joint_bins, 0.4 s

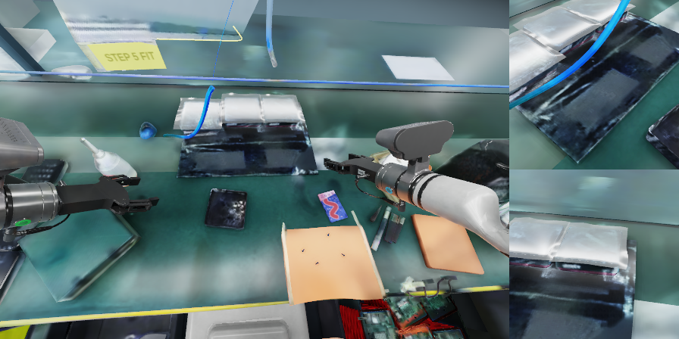R joints 7 81 -137 -114 -3 46 62, 382 -231 131, 70 13 -70, 18 -98 1, 66. L joints 5 -111 66 100 117 89 -124, 302 243 138, 42 -49 -76, -70 -71 7, 66. Camera 135 34 529, 49 -8 -87, -5 -100 7

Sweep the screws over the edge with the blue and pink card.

157 113 123 128 180 146 122 255 122 135 137 106 113 127 157 255
